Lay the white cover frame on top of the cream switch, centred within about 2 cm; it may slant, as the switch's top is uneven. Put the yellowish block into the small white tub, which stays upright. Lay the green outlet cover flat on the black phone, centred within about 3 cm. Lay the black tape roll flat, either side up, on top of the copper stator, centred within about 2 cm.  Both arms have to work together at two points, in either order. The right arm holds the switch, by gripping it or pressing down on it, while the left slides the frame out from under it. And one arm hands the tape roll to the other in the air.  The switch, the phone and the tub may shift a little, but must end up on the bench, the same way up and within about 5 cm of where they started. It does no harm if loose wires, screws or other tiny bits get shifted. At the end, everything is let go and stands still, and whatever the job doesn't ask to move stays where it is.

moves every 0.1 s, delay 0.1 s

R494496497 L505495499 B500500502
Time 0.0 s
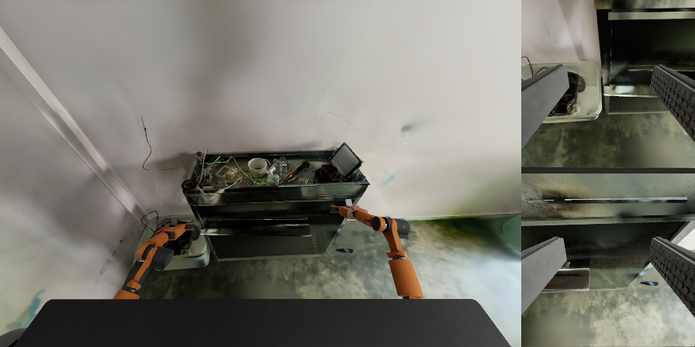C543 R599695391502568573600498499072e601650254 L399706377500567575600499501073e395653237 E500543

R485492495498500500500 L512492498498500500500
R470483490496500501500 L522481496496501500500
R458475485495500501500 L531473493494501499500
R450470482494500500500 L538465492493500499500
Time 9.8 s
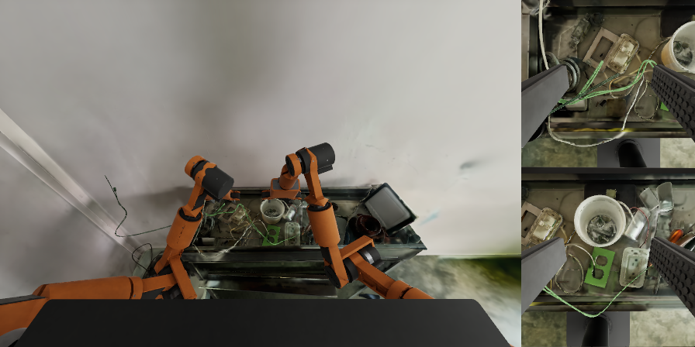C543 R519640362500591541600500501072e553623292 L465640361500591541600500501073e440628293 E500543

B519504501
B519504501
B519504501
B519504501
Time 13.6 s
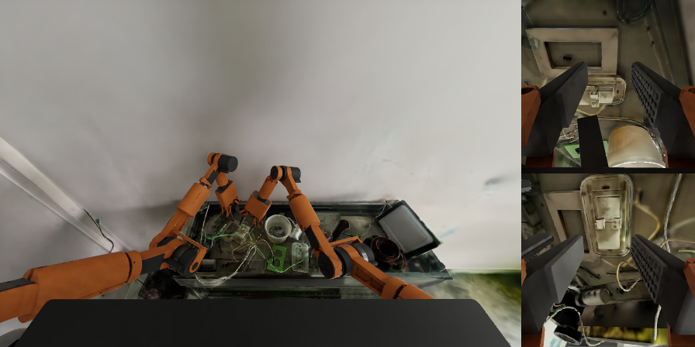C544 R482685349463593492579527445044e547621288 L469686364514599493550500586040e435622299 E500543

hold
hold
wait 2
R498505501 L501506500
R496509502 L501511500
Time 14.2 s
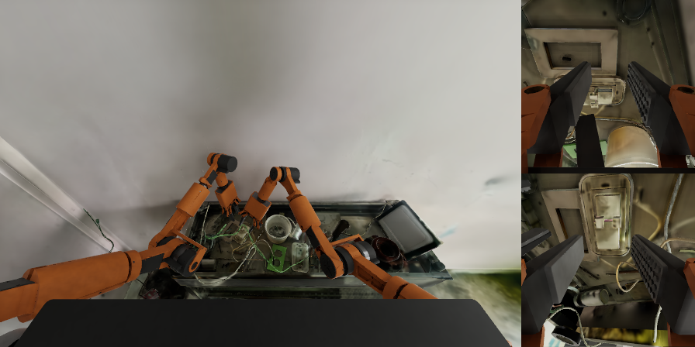C544 R482686349463593492579527446044e548622288 L469686365514599493550499587035e434622300 E500543

R495513503 L502521499499501500500e486502504
R494516503 L503529499499502500500e483502505
R495514501e506499506 L501523500
R497511500e507500505 L500516500
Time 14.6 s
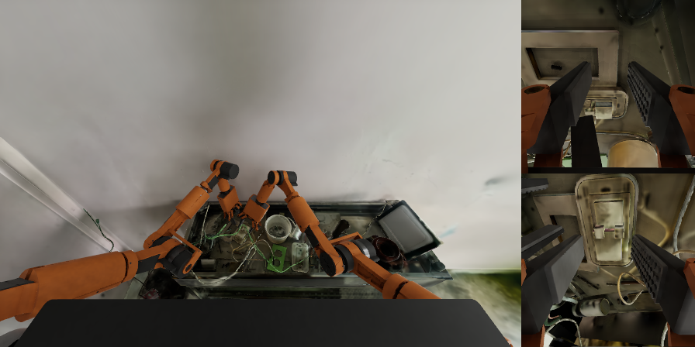C544 R480692350463593492579527445044e548621289 L470696365513599492551500586035e430623301 E500543

R498509500 L500512500
R498508500 L500509500e486499506
R499504500 L500504500e486499506
L498502500
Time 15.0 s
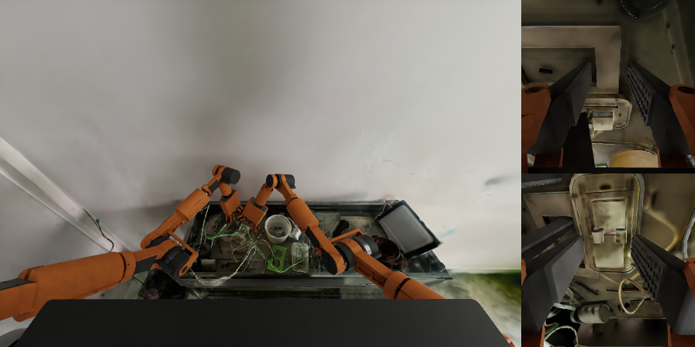C544 R479695350463593492579527445044e549621290 L471700364514599492551500586035e428623301 E500543

hold
hold
R500500500500500500495 L500500500500501500495
R500500500500500500495 L500500500500501500495
R500500500500500500492 L500500500500500500492
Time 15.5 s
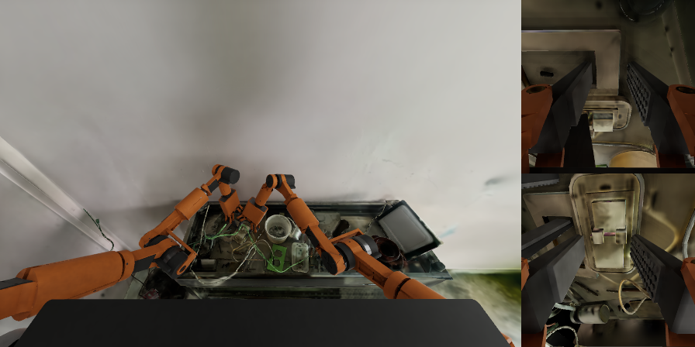C544 R479695350463593492579527445041e549621290 L471700364514599492551500586033e427623302 E500543

R500500500500500500492 L500500500500500500492e494499503
R500500500500500500492 L500500500500500500492e494499503
R500501500500500500492 L500500501500500500492
R500501500500500500495 L499500501500500500492
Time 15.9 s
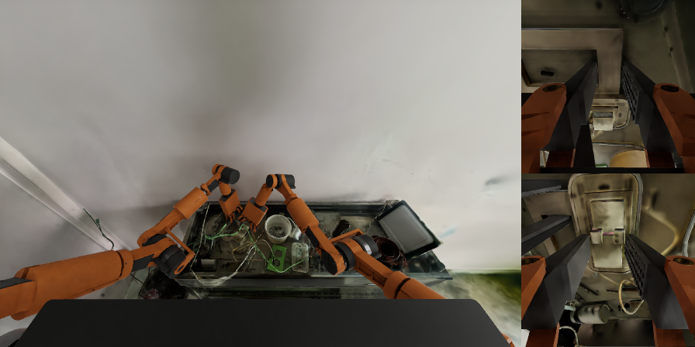C544 R479695350463593492579527445033e549621291 L471700364514599492551500586023e426622302 E500543

R500500500500500500495 L497500501500500500492
R501500500500500500506 L496500500500500500495
R501500499 L495499501500500500495e486500504
R501500499e507502503 L495499501500501500506e484498506
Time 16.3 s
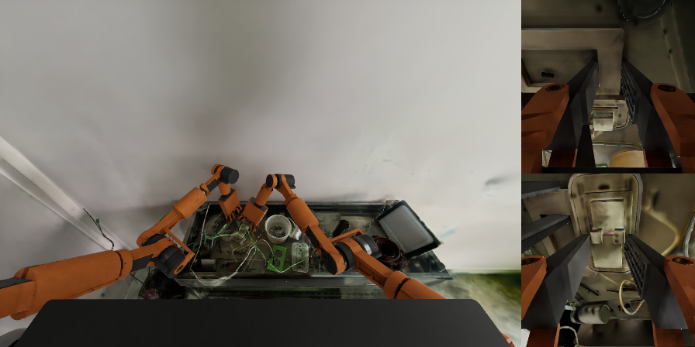C544 R479695350463593492579527445032e550621291 L470700365514599492551500586022e425622303 E500543

R502500499e508503504 L494500501
R503500500 L496495501
L498491501
L497485501
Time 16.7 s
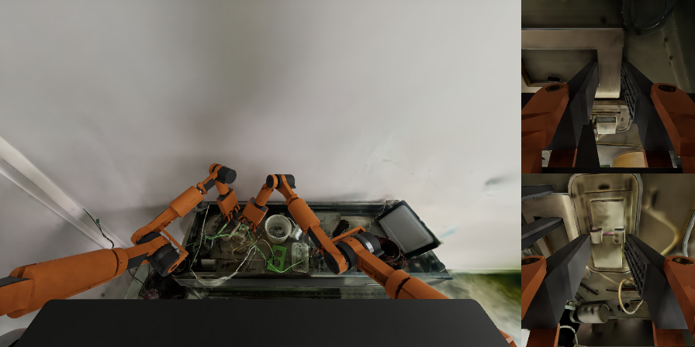C544 R479695350463593492579527446032e551622291 L468699365514599492552500585022e420622304 E500543

L496481501e488494507
L497484502e487493508
L497488502
L499494500
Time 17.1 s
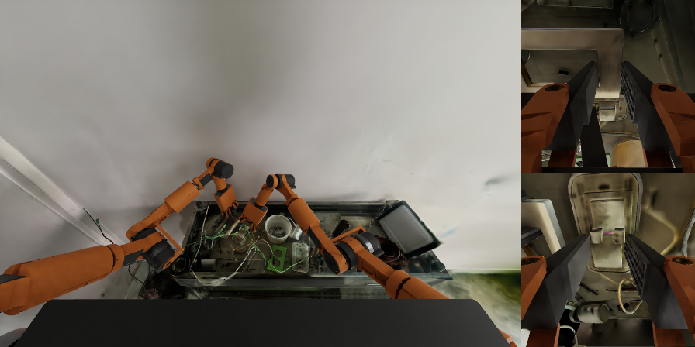C544 R479695350463593492579527446032e551622291 L467692366514599492552500585022e417620306 E500543

Re504500503
Re504500503
hold
hold
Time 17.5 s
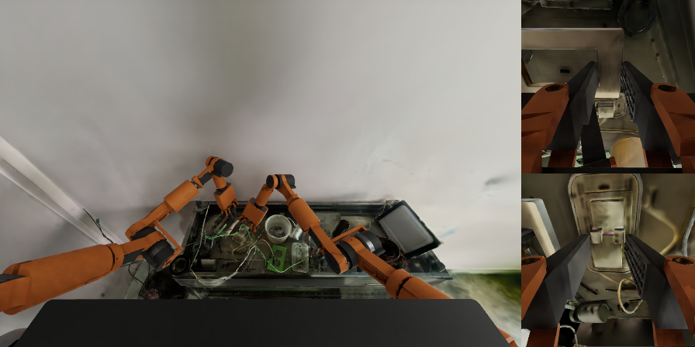C544 R479695350463593492579527445032e552622292 L467691366514599492552500585022e417619307 E500543

hold
hold
hold
hold
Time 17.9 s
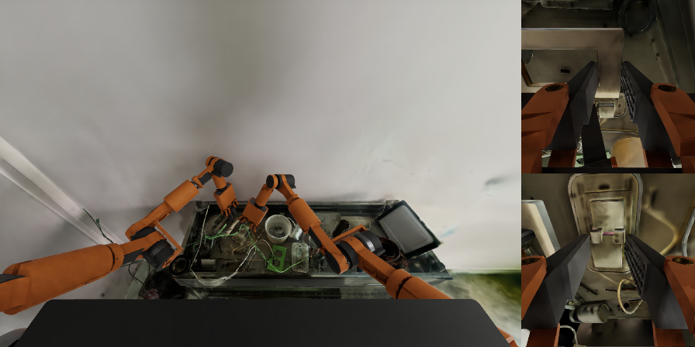C544 R479695350463593492579527446032e552622292 L467691366514599492552500585022e417619307 E500543

R500500500500500500514
R500500500500500500511
R500500500500500500507
hold
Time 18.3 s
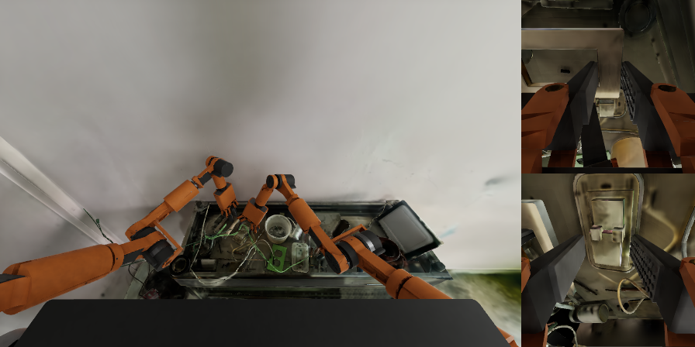C544 R479695350463593492579527446042e552622292 L467691366514599492552500585022e417619307 E500543

R501494500 Le492497504
R503488501 Le491496504
R506478502
R509469502
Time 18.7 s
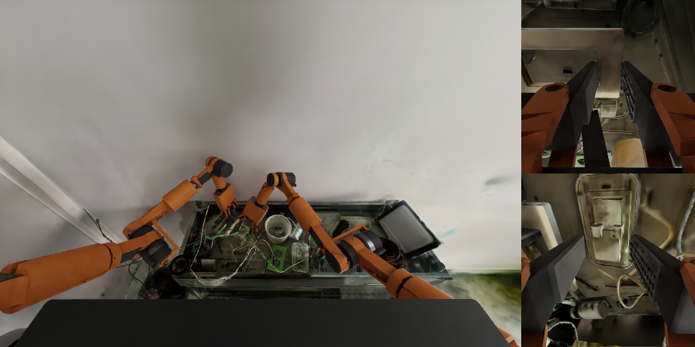C544 R480692350463593492580527446042e553622292 L466692365513599491552501586022e415619308 E500543

R511463502e511496511 L506497498
R513460503e512494513 L512493495
R520468507501498498500 L512495495500487500500
R525477509502496496500 L510499496500474500500e496511492
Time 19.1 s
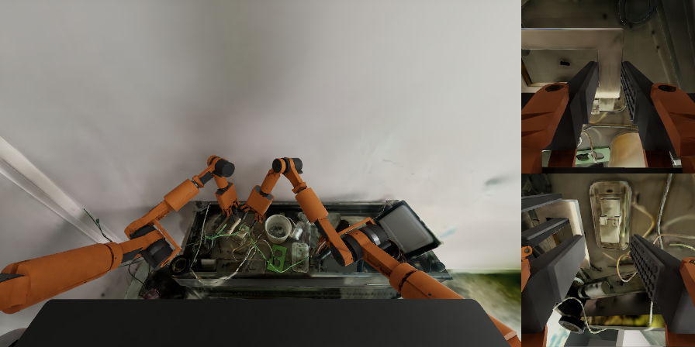C544 R485676351464593492580526446042e557620296 L470689365514599492548500588022e416619307 E500543

R537492516507490491500 L511501495500469499500e497514489
R547504521510485486500 L511501495500467499500
R552510523510484484500 L511501495500468499500
R554512524511483485500 L512501495500469500500
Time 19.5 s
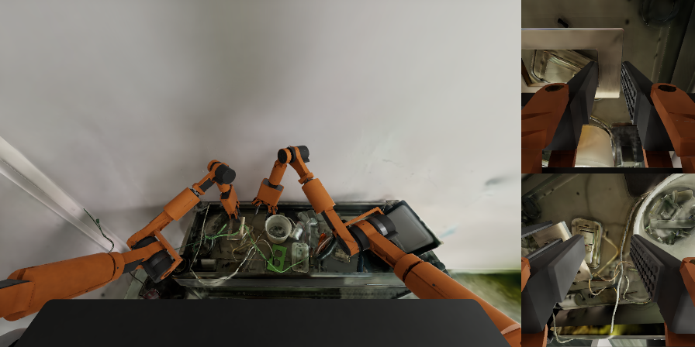C544 R502674358480598497591518464042e563617301 L474689363517599500500500600022e418625302 E500543

R548511522509486487500 L509502496500478500500
R542510519508488488500 L506504497500487499500
R528507513506492492500 L504508498500494500500
R517505507503496495500 L503511498
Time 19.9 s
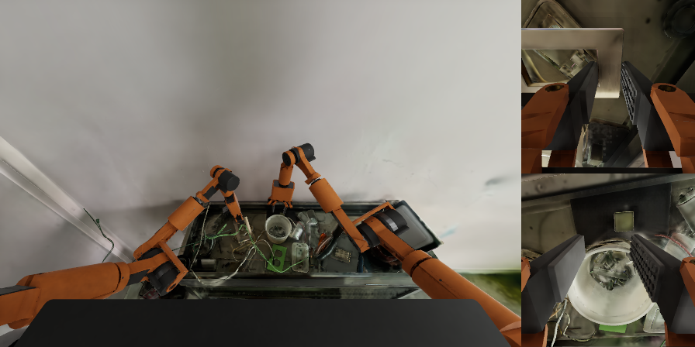C544 R522678366498600508599503485042e570618303 L477690362516599505470500595022e422630296 E500543

R508502503501497498500 L502506500
R502500501 L501502500
Re496501498
Re496502497
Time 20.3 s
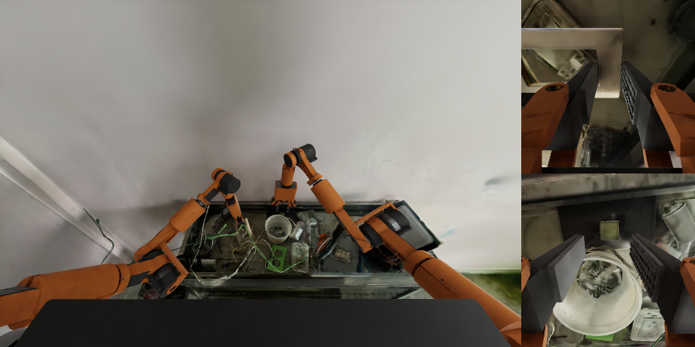C544 R525679368501600510599500489042e572619303 L477693362516599505470500595022e422630295 E500543

hold
hold
hold
hold
